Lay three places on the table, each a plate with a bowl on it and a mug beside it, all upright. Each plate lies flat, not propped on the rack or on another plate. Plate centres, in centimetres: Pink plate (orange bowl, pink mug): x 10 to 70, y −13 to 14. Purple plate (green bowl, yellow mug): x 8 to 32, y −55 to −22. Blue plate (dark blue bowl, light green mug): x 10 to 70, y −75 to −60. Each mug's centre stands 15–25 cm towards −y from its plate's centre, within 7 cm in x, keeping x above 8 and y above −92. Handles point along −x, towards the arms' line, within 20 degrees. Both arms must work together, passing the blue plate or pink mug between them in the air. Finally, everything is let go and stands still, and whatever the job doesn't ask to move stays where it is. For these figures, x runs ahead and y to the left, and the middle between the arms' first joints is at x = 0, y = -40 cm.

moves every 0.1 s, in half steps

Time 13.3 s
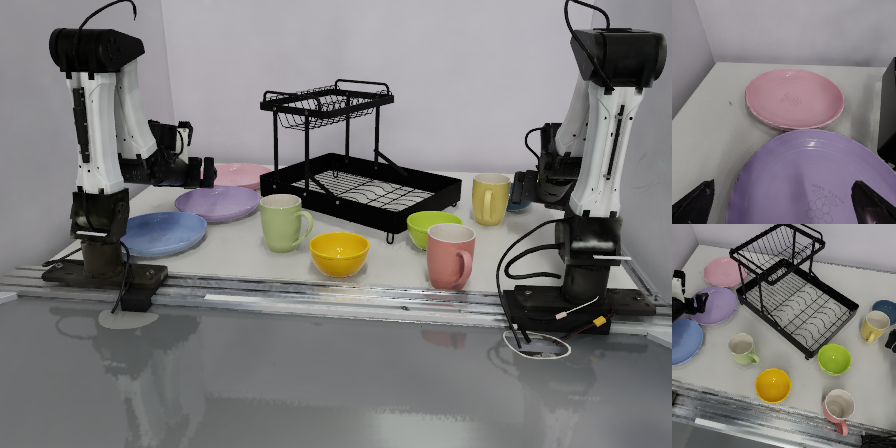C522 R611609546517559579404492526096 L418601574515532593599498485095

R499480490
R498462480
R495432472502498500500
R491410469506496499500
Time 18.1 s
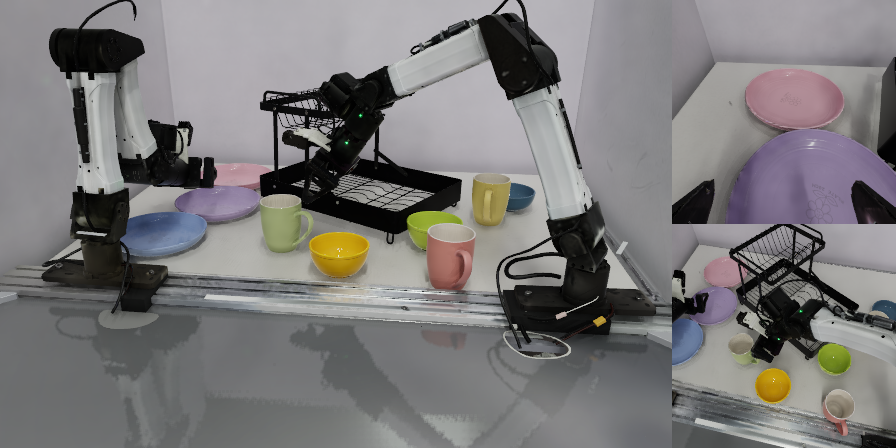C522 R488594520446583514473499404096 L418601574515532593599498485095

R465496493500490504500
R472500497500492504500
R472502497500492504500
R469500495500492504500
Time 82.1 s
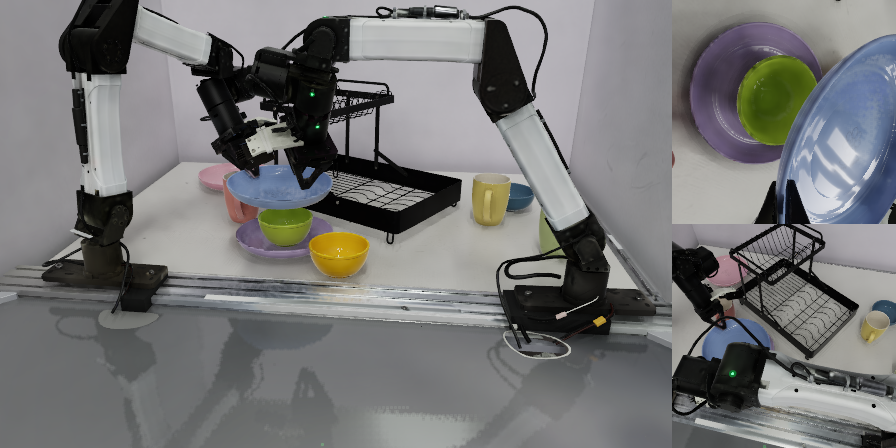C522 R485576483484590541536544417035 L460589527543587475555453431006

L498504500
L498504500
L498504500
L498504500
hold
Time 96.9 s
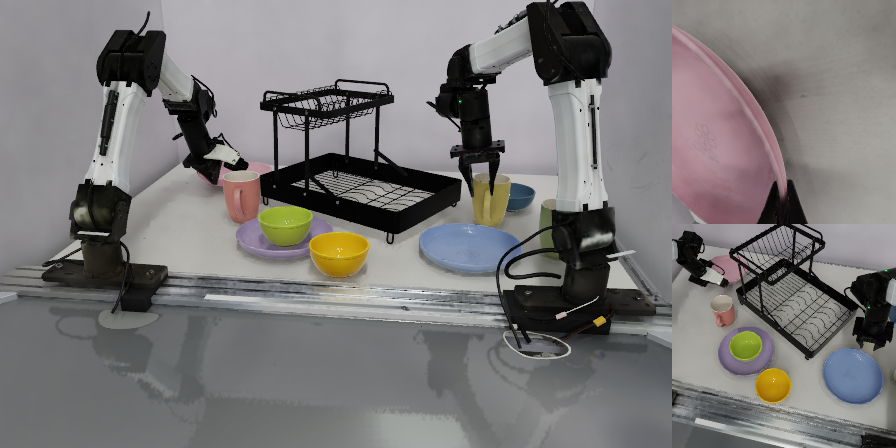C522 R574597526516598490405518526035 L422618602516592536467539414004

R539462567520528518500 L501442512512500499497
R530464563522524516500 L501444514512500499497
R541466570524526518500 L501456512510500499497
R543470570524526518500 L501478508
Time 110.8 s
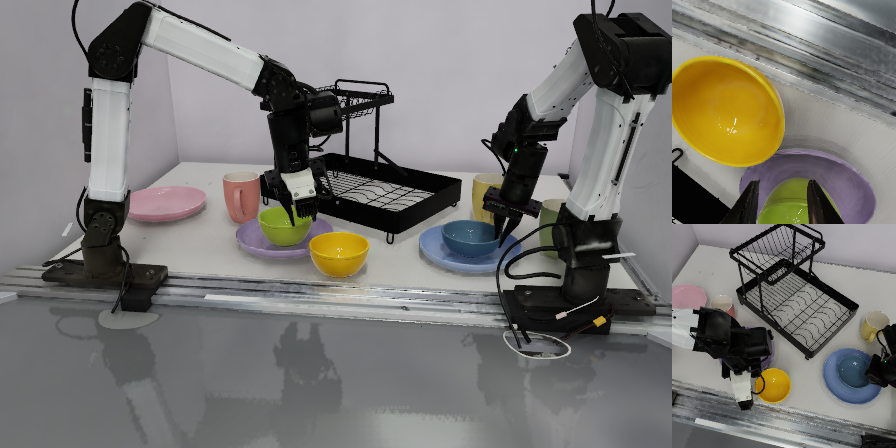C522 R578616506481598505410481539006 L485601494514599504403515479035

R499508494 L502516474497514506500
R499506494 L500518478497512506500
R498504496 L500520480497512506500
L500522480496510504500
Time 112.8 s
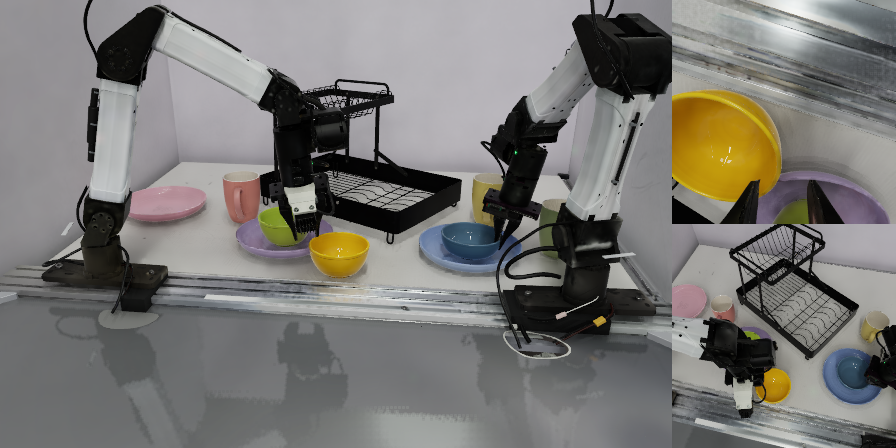C522 R578617505481598505409481538006 L486606491512599501402512486035

hold
hold
hold
R500500498500500500521 L506516501
R500500498500500500521 L510536503
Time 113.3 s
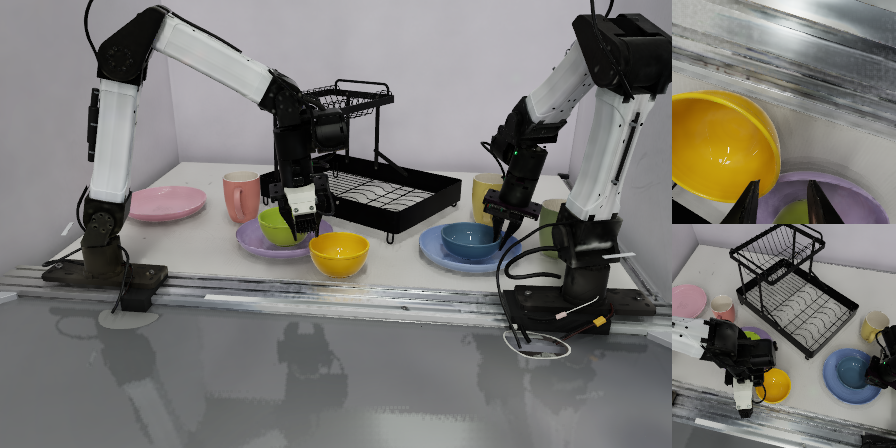C522 R578617505481598504409481538017 L486607491511599501402511486035

R502498500500500500516 L512548503
R503494506 L512556503
R508470503 L515544505501498494500
R514446501 L518532504501498492500
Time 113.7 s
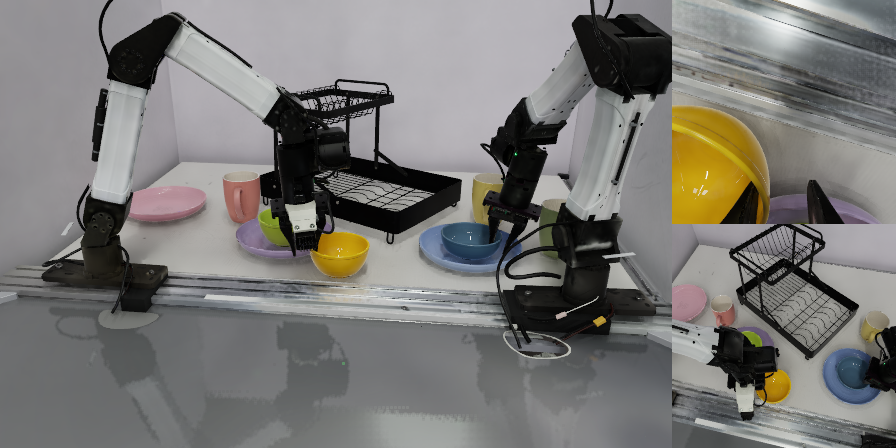C522 R578617504481598503409481537025 L485615490508600501401508486035

R520422502 L516516504503498492500
R523402510506500501500 L515508505501498492500
R520410516504500498500 L510506503501498494500
R515426515497498494500 L508504503
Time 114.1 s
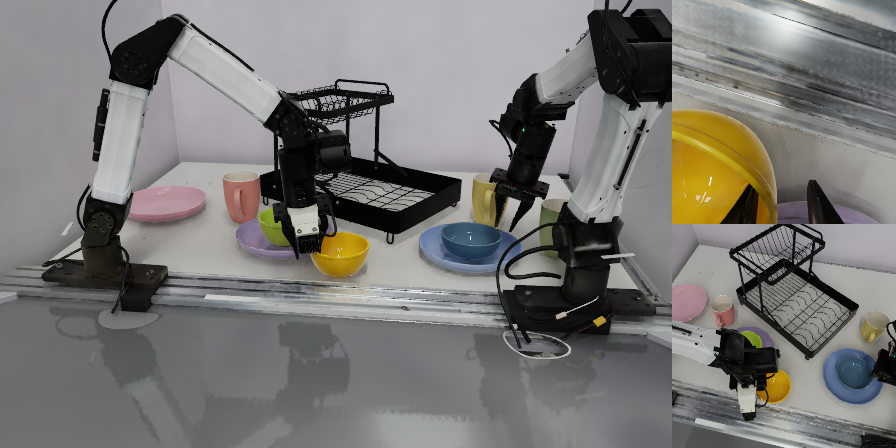C522 R580606506480598505409480537025 L487616491510600501402510486035

R511436533495496488500 L506504503502498496491
R513440551494496484500 L504504504502498496492
R513452551494496482500 L504504504502498496494
R514458559500496480540 L502502502502498498472
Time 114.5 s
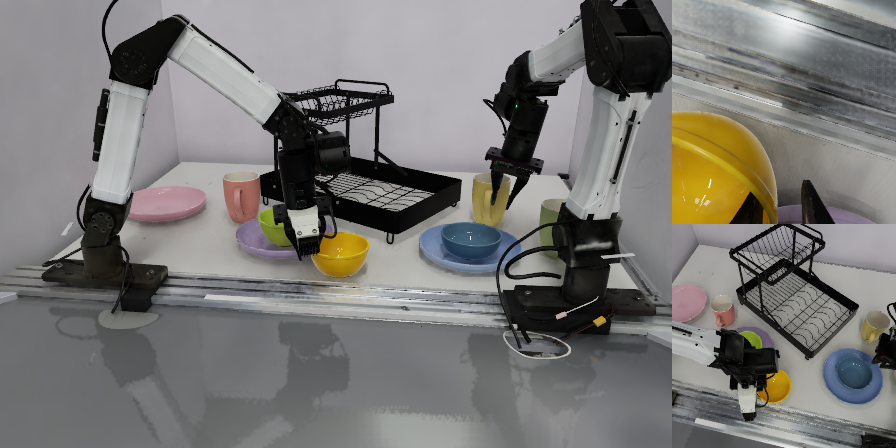C522 R579598514483599503408483536033 L487617491511599501402511486020

R516460563502496478540 L504498502502498498473
R515460571504496480540 L502498502502498498487
R516468583510496477531
R518478585512496477525
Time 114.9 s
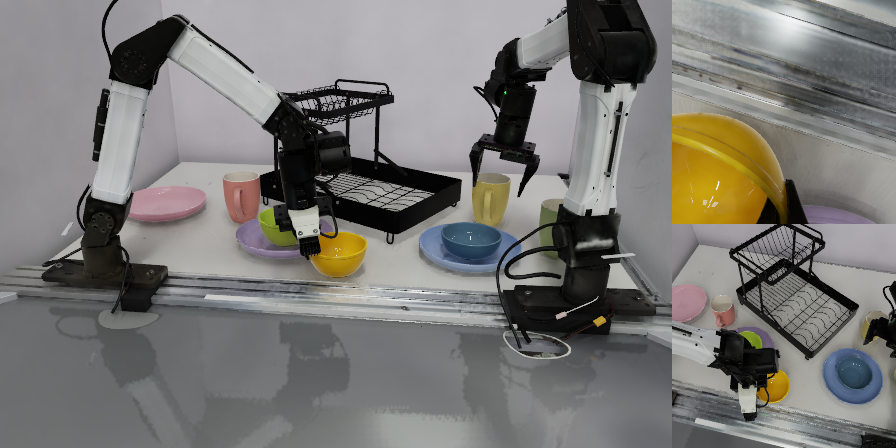C522 R579594525490599504407489535090 L488617491512599501402512486004

R519484591516496474510
R519486575514498479500
R519492575518498480500 L498486502
R519494573520498480500 L498476502
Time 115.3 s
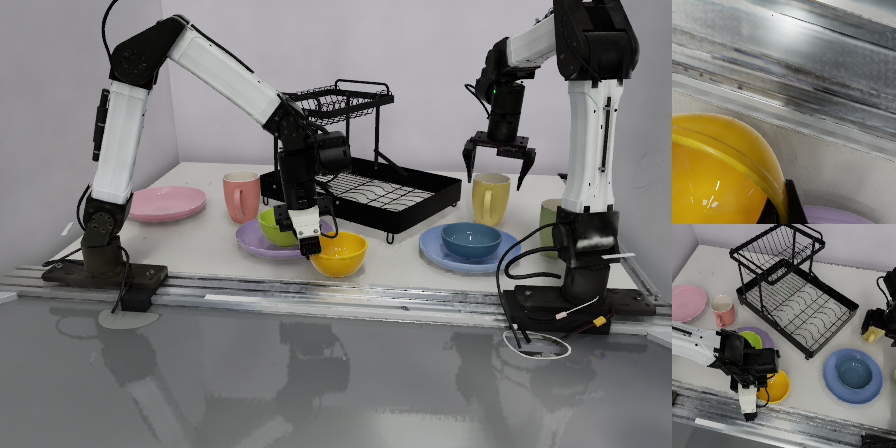C522 R581595534497600506406495533094 L488617491512599501402512485004

R516494579524500482500 L498470502
R513492577523500484500 L502464502
R512492565521500486500 L502454502
R513490555519500490500 L504446502
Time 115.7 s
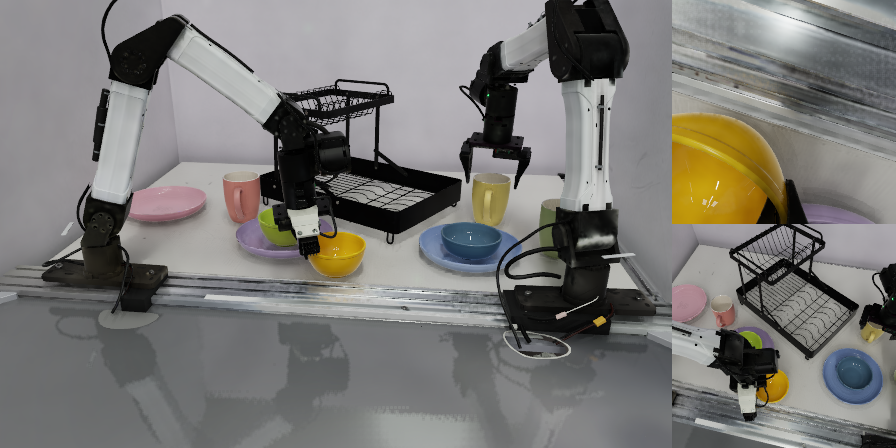C522 R581597541502599510406498533094 L487616491510599502402510485004

R512490545517500490500 L506440503
R512490539515500493500 L510438503
R514492537513500491500 L510440503
R514492537513500493500 L510444501
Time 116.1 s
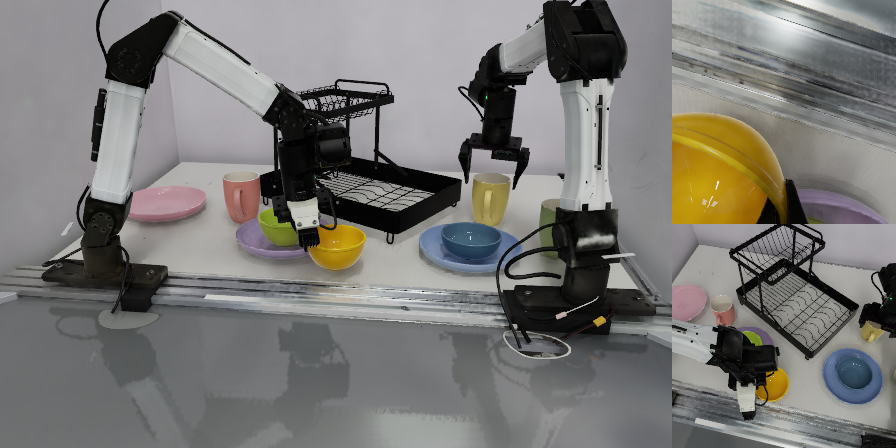C522 R581598543502599513405498532094 L487612491510599502402510485004

R513492535513500493500 L508446501
R513490535513502493500 L508448501
R513488531511502493500 L508452501
R513488529511502493500 L510456503
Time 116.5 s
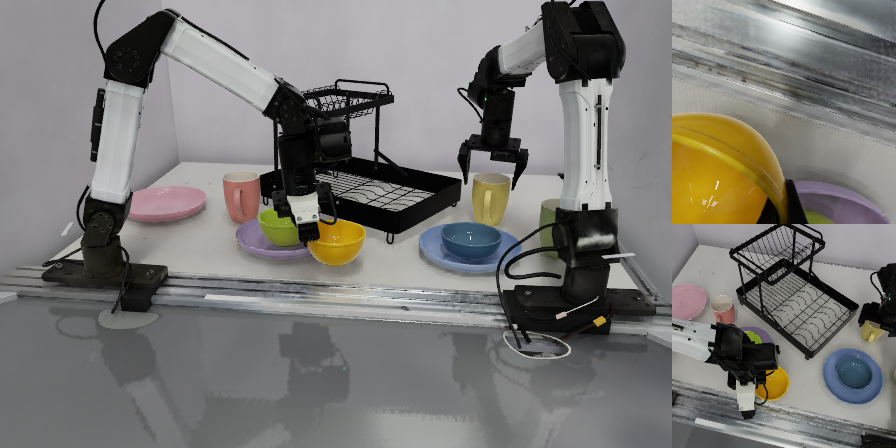C522 R581599544503599513405498532094 L487610491510600502402510485004

R513486527509502493500 L510460503499502494496
R513484527511502493500 L510462503499502494496
R512484525511502493500 L510464503501502494496
R512484525511502493500 L510464501501502494496
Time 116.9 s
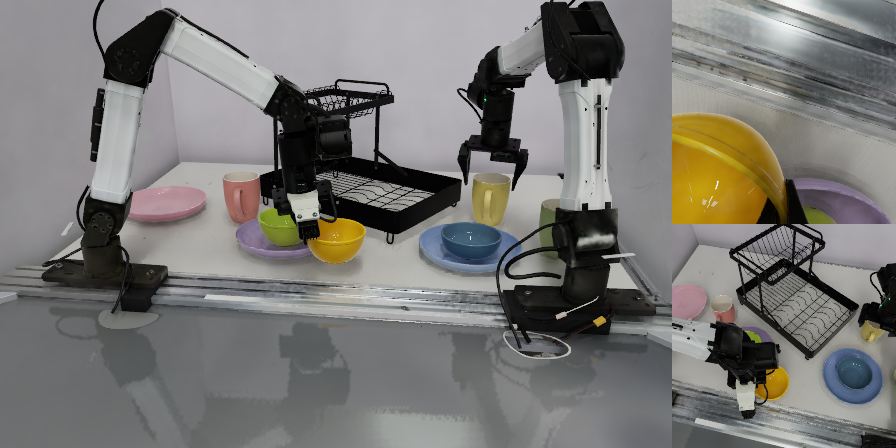C522 R582599545503599514405499532094 L487609491510600502402510485004

R510484523509500493500 L510468501501502494496
R508486517508500495500 L506478501
R505494510 L502492500
hold
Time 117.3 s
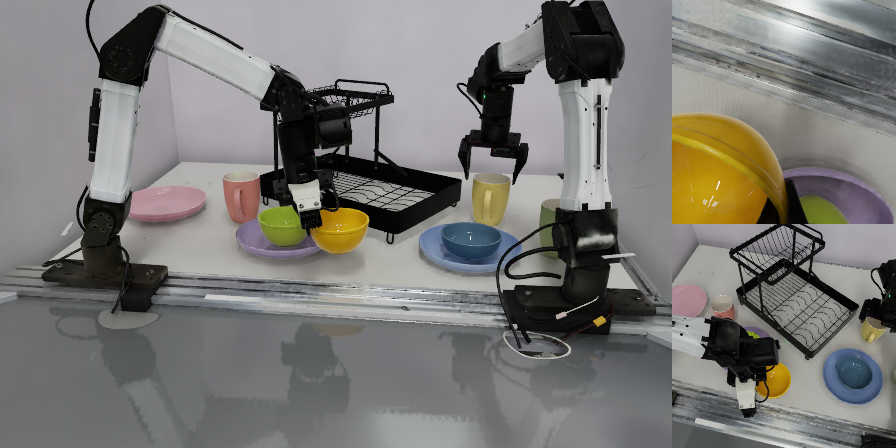C522 R582597548506598519405500532094 L488605491513599502402513485004

L498506500
R500502496 L500504500
R500502496 L500504500
R500502496 L500504500
R500502496 L500504500
R500502496 L500504500
R500502496 L500504500
R500502496 L500504500
R500502496 L500504500
R503518508 L487490515498494500496
R508534517 L477474528498490500496
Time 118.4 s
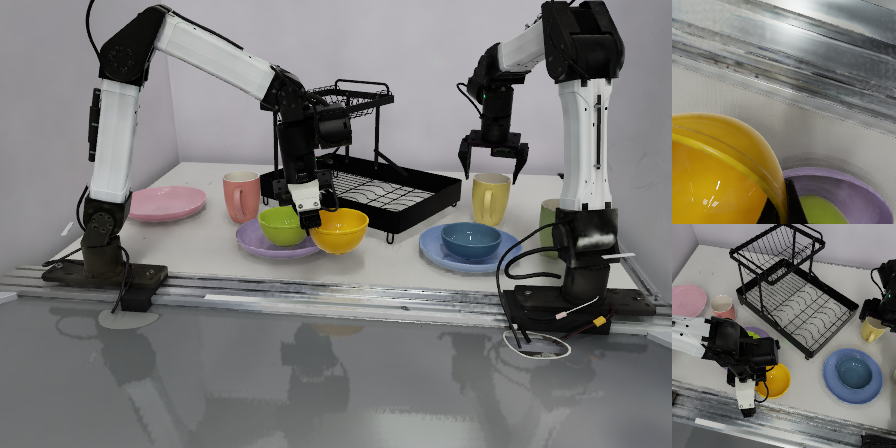C522 R583597548506598518405500532094 L488605491512599502402512485004

R508540525 L460458544498484500496
R511542527 L447442555498478500496
R508534525 L441432560498476500496
R504520520 L455450538498482500496
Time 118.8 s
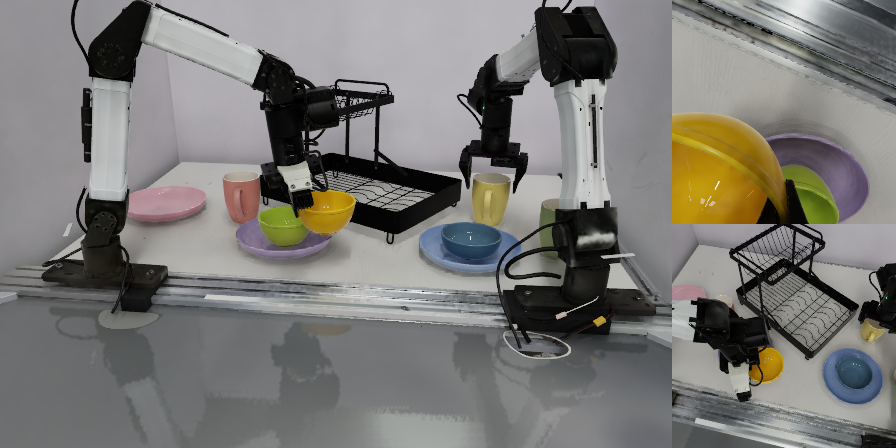C522 R584603551507598517405501532094 L481598500512599504404513475004

R502516518 L453458539498482502496
R502516516 L448464543496478502496
R504520516 L437458556496472502496
R503516514 L448460547498476500496
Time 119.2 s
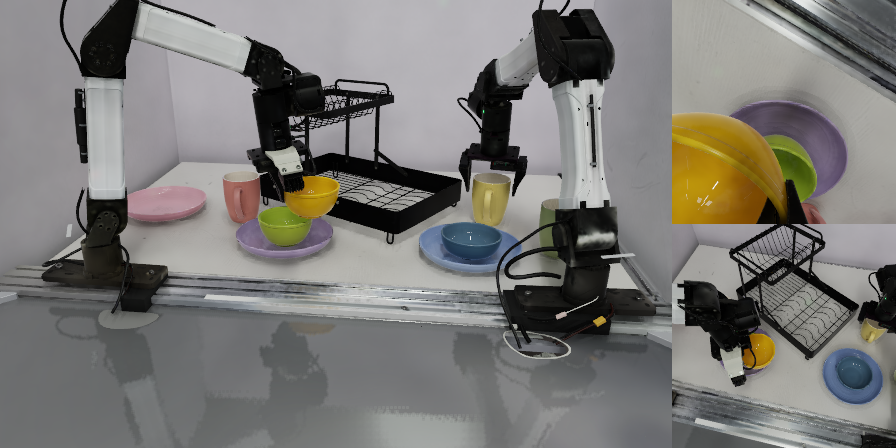C522 R585606553507598517405501532094 L474593507510599504407511464004

R503512514 L446462543498474500496
R501510514 L444468544498472500496
R501510514 L435470552496466500496
R499508512 L426470561498460500496
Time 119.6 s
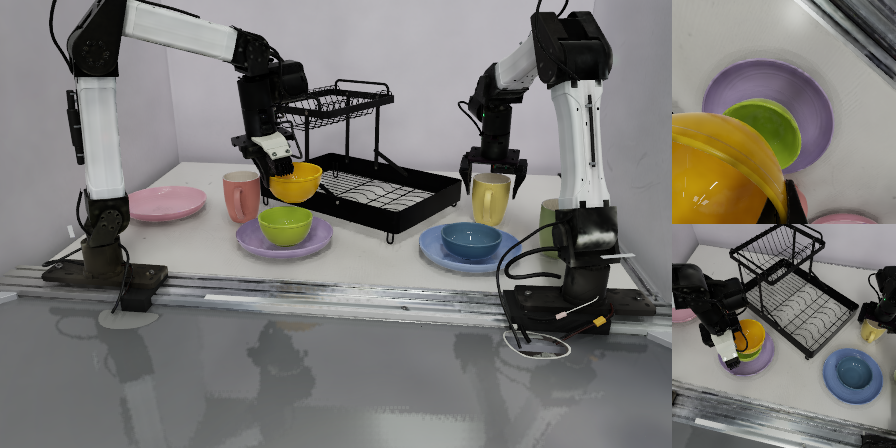C522 R585608554507598517405501532094 L466589515509599506413511452004

R499504510 L425470557496460500496
R499500508 L430474549496462500496
R499498508 L430476547496460500496
R499500508 L428476547498458498496
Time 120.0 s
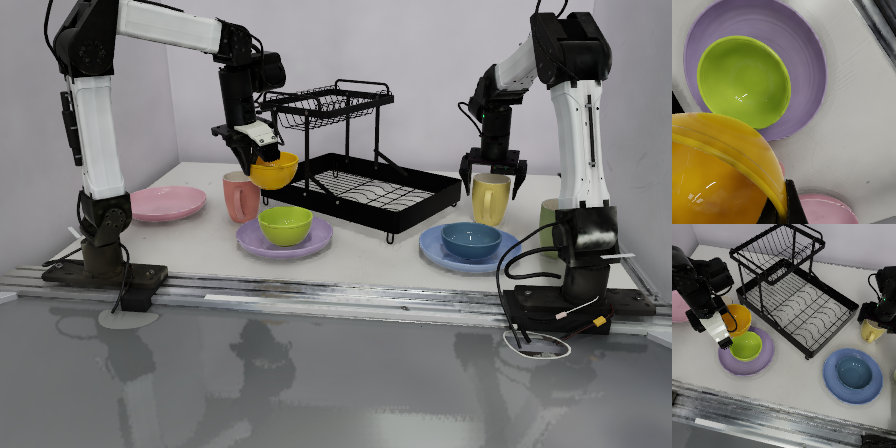C522 R585608554507598517405501532094 L455587524507600506423509437004

R499500508 L436476542500460498496
R499500506 L434474544500458496496
R497498506 L432476545500456496496
R496498504 L440480542502458496496
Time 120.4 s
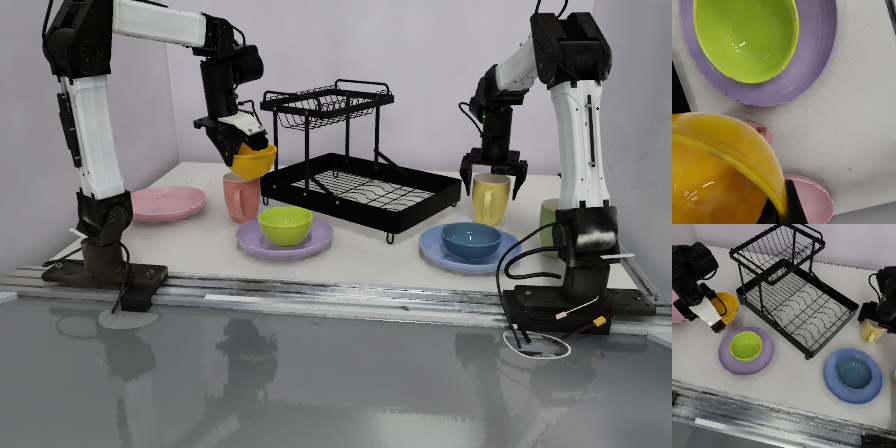C522 R585608554507598518405501532094 L445584532506600508437510423004

R496498504500500502494 L436482542502456496496
R498498504500500502494 L434482544502456496496
R498498504 L440484540502460496496
R500498500500500500460 L436488542504458496496
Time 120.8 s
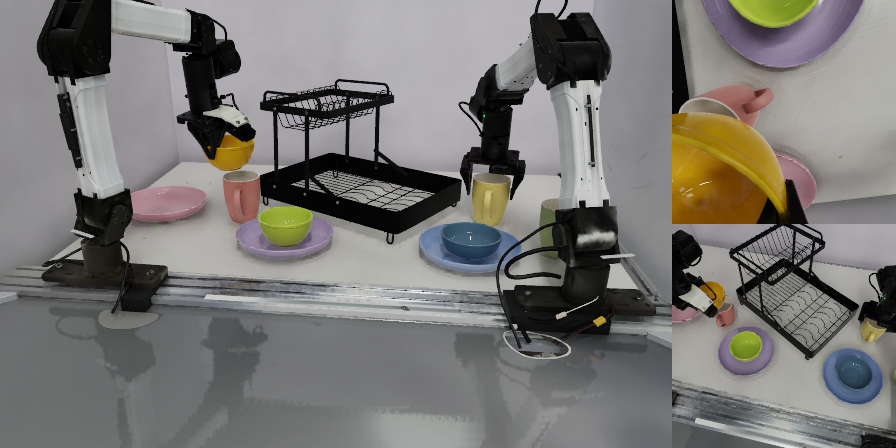C522 R585608555506598518405500532085 L435583539505599510453511413004

R500498498500500500460 L434496543502458496496
R500500498500500500460 L440498540502460496496
R500486498500500500460 L436508544502458498496
R500474498500500500460 L438518546500458498496
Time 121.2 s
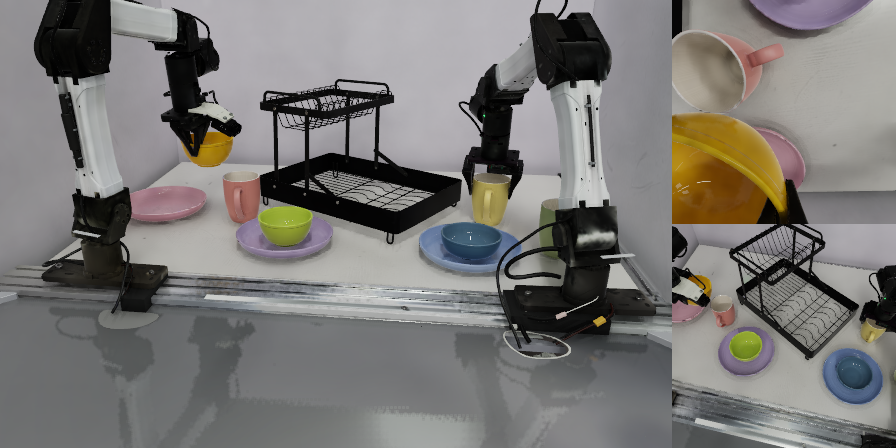C522 R585608555506598518405500532081 L425583544503599511469511405004

R500464498 L438528548500460498496
R500448500 L435540552498458498496
R500434504 L435548552500460500496
R500424502 L433556551498460500496
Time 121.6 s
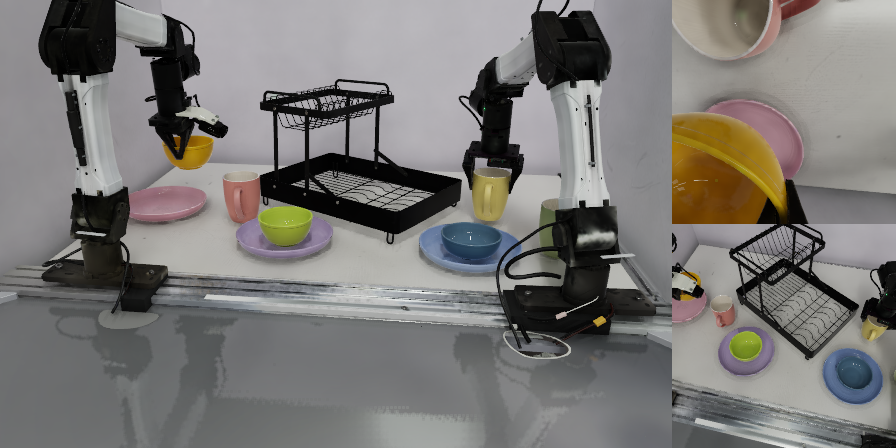C522 R585604555505599516405500532081 L415587551501599510487510401004

R502436500 L451546537498470500496
R502452496 L451554533498470500496
R501464494 L449560533498470498496
R502468496 L445562533498468498496
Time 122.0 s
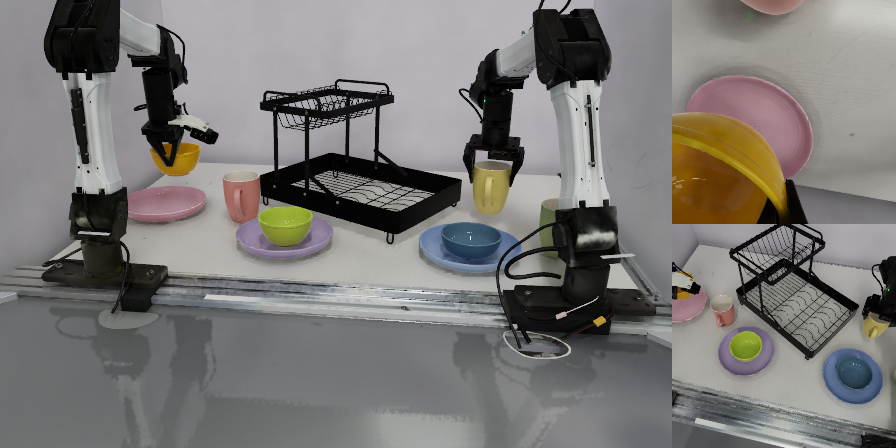C522 R585601555506599515405501532081 L407593556500600510499510400004

R502466500506500499490 L445574531500470498496
R500466502508500499490 L454576526500474498496
R500468504508500499490 L468564519502480500496
R500470504508500499490 L478562518502484500496
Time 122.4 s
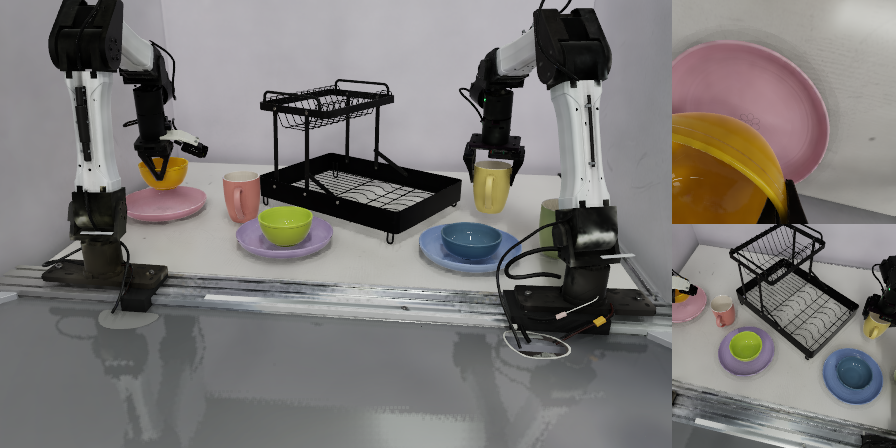C522 R585600554506599515405501532081 L401602559499600509509509401004

R500472504508500499490 L487558513502488500496
R500480504506500499490 L489558507502488500496
R500492504 L490546505500490498496
L490540503500490500496
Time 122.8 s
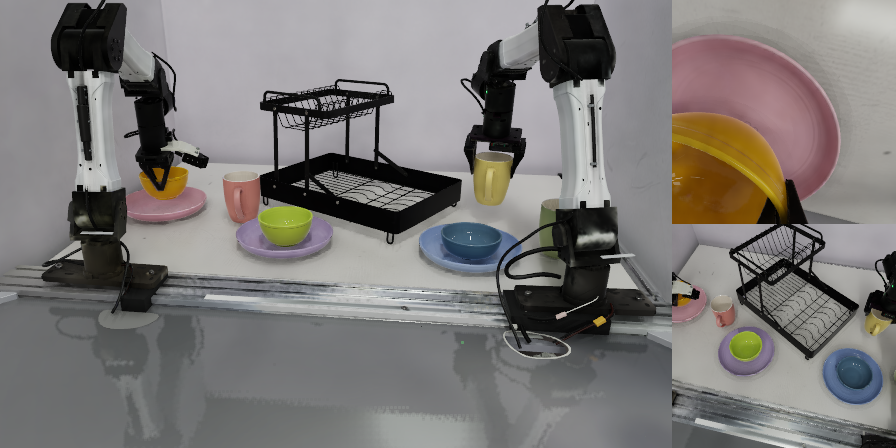C522 R585596555505598518405499532081 L400608560499600509510509401004

R502508500 L490536505500490500496
R502508500 L492538501500490500496
R502508500 L492540497498490498496
R502508500 L492536497498490498496
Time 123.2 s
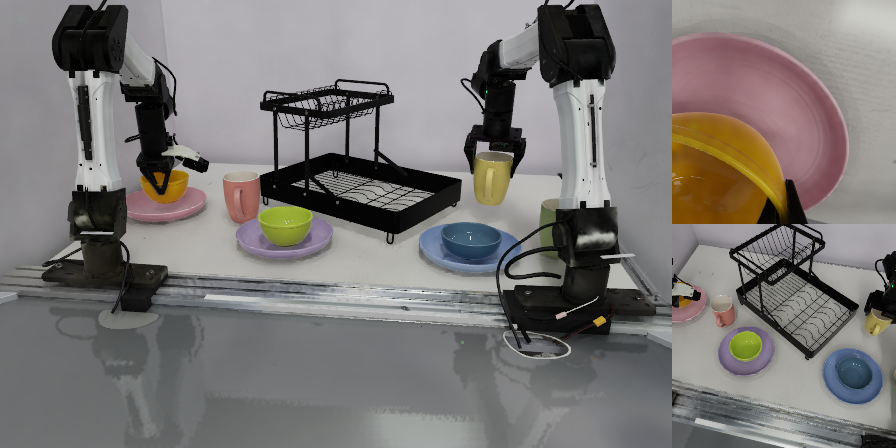C522 R585596555505598518405499532081 L400611560499599510510510401004

R502508500 L492534499498490500496
R500508500 L492534499498492500496
R500508500 L492532497498492498496
R500508500 L491528495498492498496
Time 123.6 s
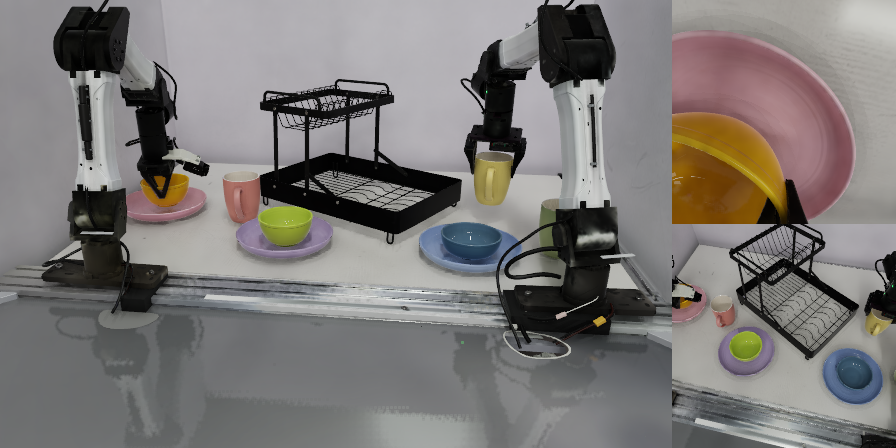C522 R585596555506598518405500532081 L400613561499599511510511401004

R500508500 L491524495498492500496
R500508500 L493520495498492498496
R500508500 L493520495496492498496
R500508500 L493520495496492498496
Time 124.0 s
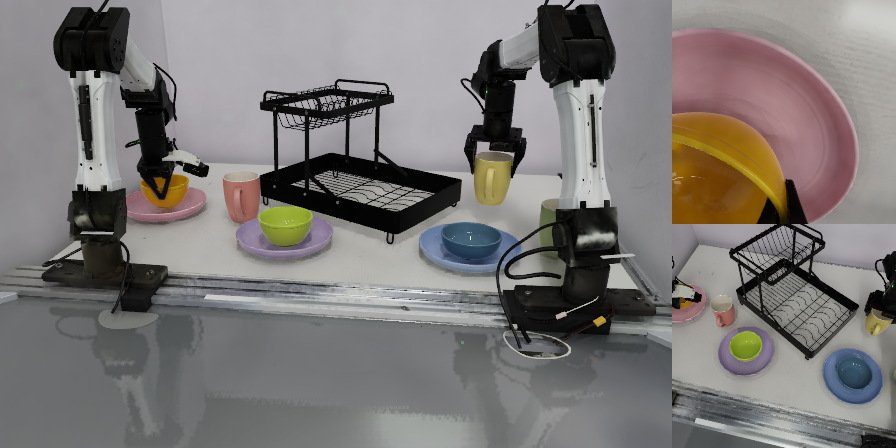C522 R585596555506598518405500532081 L400614561499599511511511401004

R500508500 L493518495496492498496
R500506500 L495512494498494500496
R500506500 L500502498
hold
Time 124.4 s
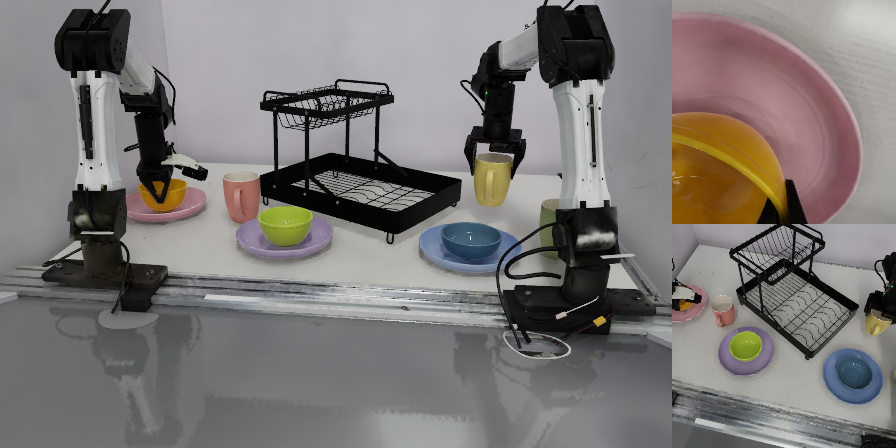C522 R585597555506598518405500532081 L399616561499600510514510401004

hold
hold
hold
R483488488 L500500498500502500522
R465478475 L500498498500502500522
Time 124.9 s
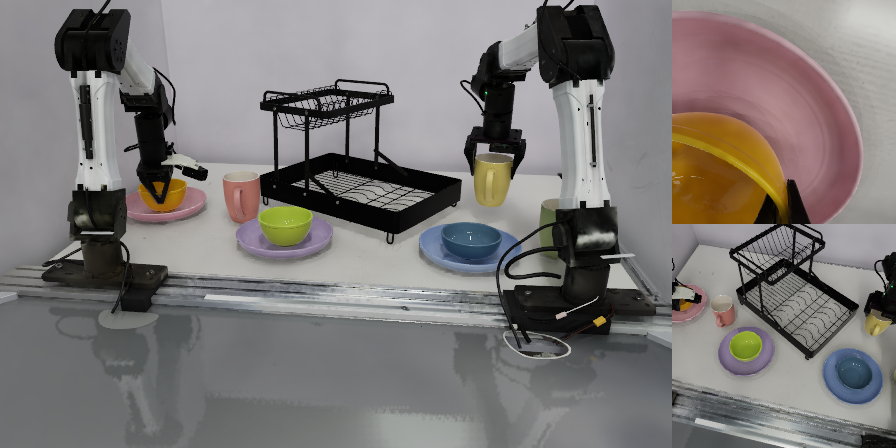C522 R585597555506598518405500532081 L399616560499600509515510402015

R448464459500496500490 L500498498500502500519
R432452444 L500496502
R431440434500498502490 L500494502
R458442444 L500494502
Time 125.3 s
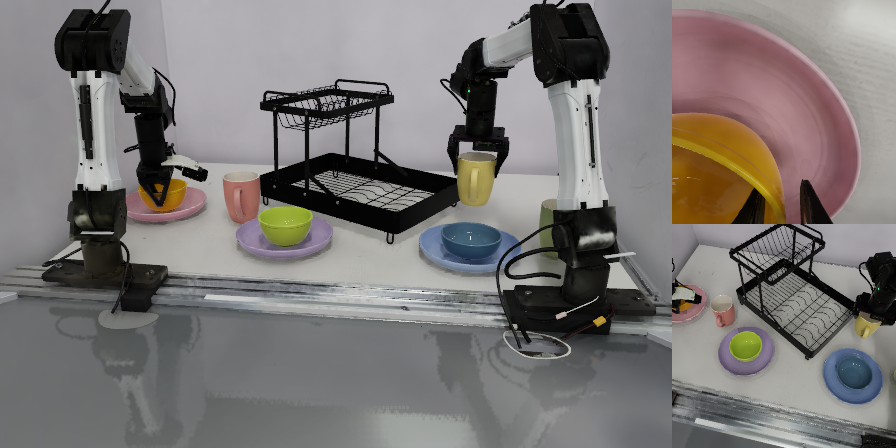C522 R574594550505598517403501525081 L399616560499600509515509402025

R462444443502502502490 L500488502
R460450440502502500490 L500482502
R449450433500500500490 L502476502
R456456438 L502476502
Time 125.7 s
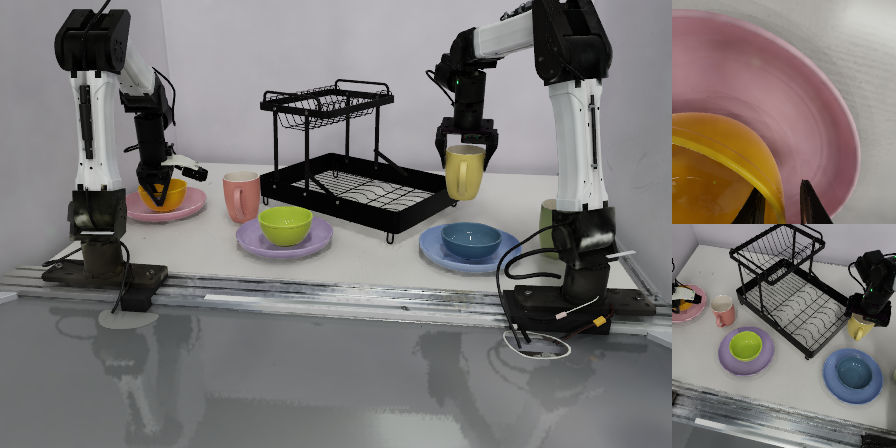C522 R567589545505598518403501523081 L399616560499600509515509402025

R454458436500498502490 L502466500
R454460438500498502490 L502456500
R446460435500498502490 L502448500
R456462444 L502452504
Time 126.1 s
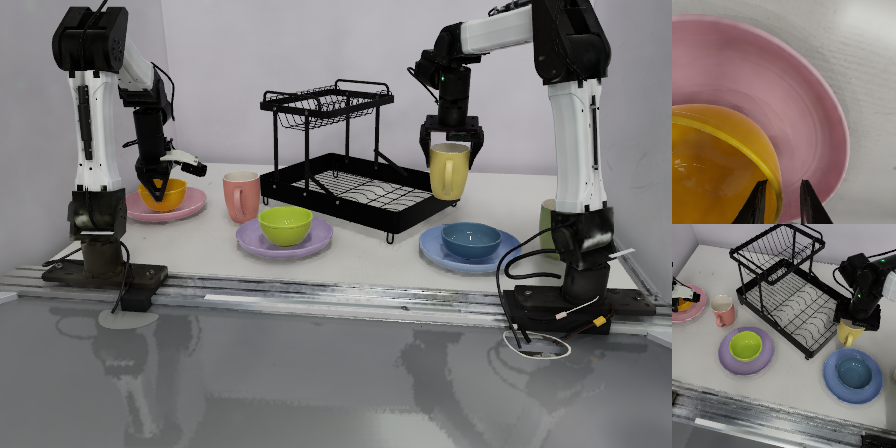C522 R556586537504598518401501517081 L399612560499600510515510402025

R452464442500498502490 L502450502
R452460444502498502490 L502448498
R442456441504496504490 L502440496
R453456452506496503490 L502446496
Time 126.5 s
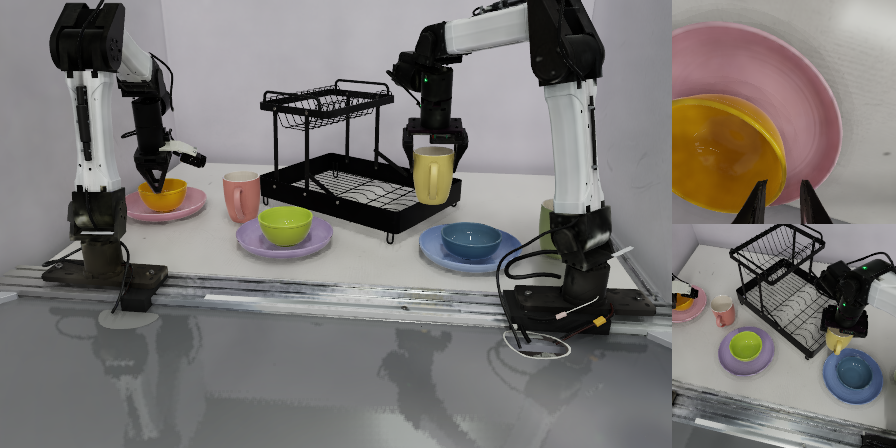C522 R546586529504599516401502510081 L399607560499599510515510402025

R451458450507496505490 L502446496
R453458450507498505490 L501450494
R446458443507498505490 L501448494
R455458454509498505490 L502454496
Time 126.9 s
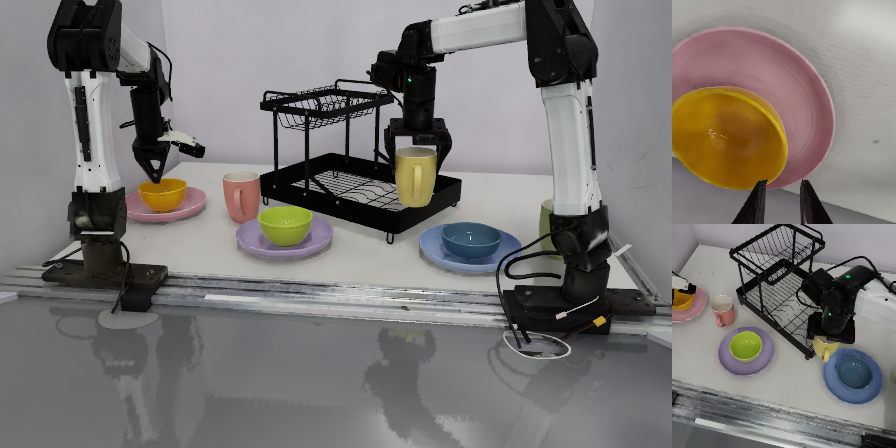C522 R537584522502598518400501504081 L399601559499599510515510402025

R451468450505498506490 L501456494
R455480452504500504490 L501456494
R447486449502502504490 L502454496
R458490460 L502460498
